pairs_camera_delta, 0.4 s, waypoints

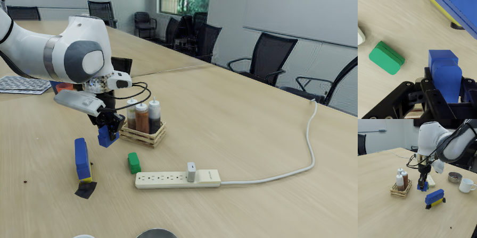R -230 52 643, -6 84 54, -90 -27 33, 31. Camera 502, 6 -85 -53

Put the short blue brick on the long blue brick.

position x=-21 y=-25 z=-54 rotation rx=+0.0 ry=-19.6 rz=-11.6 grip=-31
